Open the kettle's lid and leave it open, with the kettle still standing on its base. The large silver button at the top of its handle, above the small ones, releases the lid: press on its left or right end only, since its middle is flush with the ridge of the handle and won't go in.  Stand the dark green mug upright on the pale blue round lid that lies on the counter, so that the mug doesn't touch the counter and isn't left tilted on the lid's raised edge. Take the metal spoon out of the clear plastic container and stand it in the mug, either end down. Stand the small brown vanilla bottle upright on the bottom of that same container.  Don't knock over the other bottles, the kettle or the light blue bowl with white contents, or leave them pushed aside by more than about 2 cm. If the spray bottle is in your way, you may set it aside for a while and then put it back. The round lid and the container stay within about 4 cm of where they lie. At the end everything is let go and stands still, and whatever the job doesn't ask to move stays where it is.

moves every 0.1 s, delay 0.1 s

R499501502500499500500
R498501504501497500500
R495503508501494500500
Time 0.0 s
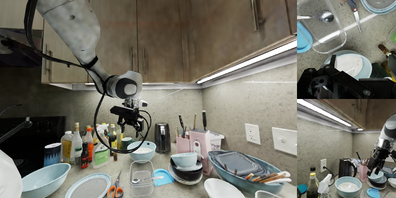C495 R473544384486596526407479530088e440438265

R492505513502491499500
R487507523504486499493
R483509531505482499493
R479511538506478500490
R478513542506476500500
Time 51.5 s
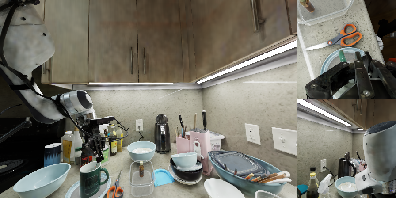C495 R444564362539592491478500402010e424440267

R498497513
R498498511
R498499507
R499500502
hold
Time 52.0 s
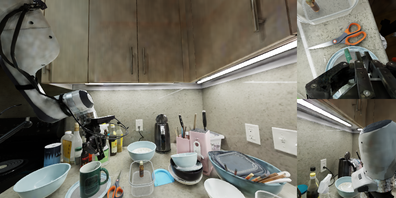C495 R443563366539592492478500402010e425440269

R501499498
R501499498
R501499498
R501499499
R501499499
R501499499
R501499499
R501499499
R501499499
R501499499
R501499499
R501499499
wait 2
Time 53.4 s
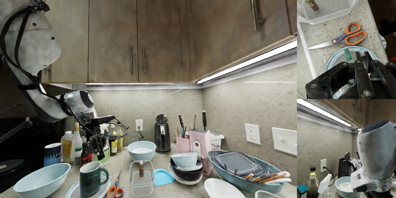C495 R443563366539591491478500402011e426440270

hold
hold
hold
hold
hold
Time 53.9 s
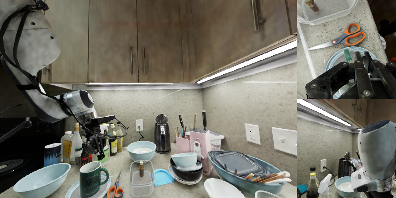C495 R443563365540591491478500402011e425440270

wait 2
R499500500500499501530
R499500500500499501530
R499500500500499501529
R499500500500499501520
R499501500500499501511
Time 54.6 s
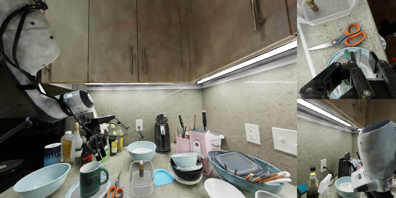C495 R443563365540591491478500402038e425440270

hold
hold
hold
hold
hold
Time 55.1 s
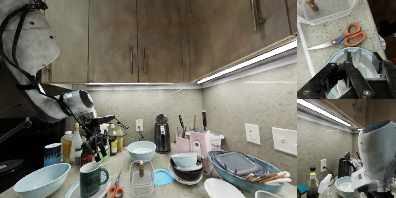C495 R443563365540591491479500402040e425440269

hold
hold
hold
R497494500
R494488501
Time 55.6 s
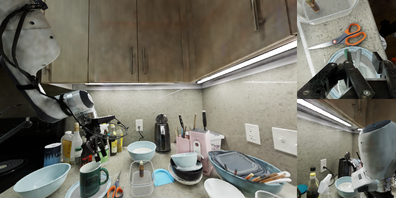C495 R443563365539592492479500402040e425440269

R490476496500501500507
R487465491499501499507
R491465477499501499527
R495469465499500498521
R501478460499500498532
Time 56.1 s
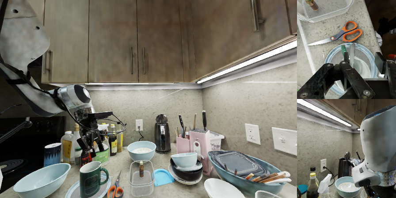C495 R439555362538592492479500402059e423441260

R505486457499500498523
R507491464500501498520
R506494471499501498511
R505496481
R504497488
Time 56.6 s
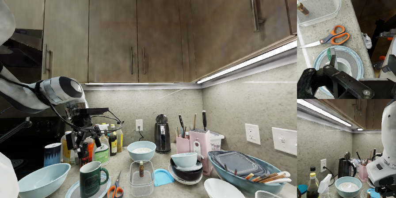C495 R440551351539592493479501402088e420444246

R503498493
R502499494
R501499495
R501499495
R500499497
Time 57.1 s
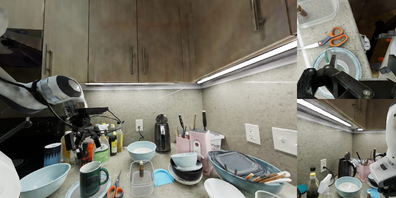C495 R440551350539592492479501402088e419445244

R500498499
hold
R499498501
R499498502
R499498502
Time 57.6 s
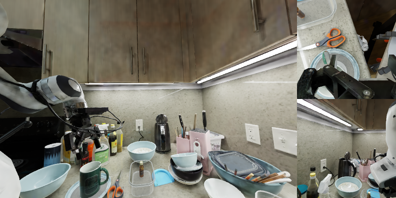C495 R440551349540591491478500402088e419445244

hold
hold
hold
hold
hold
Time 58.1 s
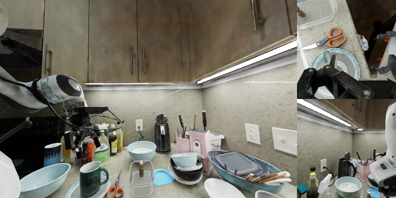C495 R440551349540591491478500402088e419445244

hold
hold
hold
hold
hold
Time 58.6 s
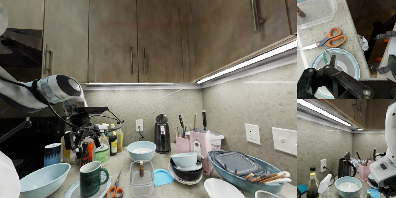C495 R440551349540591491478500402088e419445244

hold
hold
hold
hold
hold
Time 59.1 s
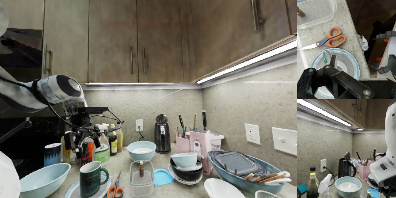C495 R440551349539591491478500402088e419445244

done
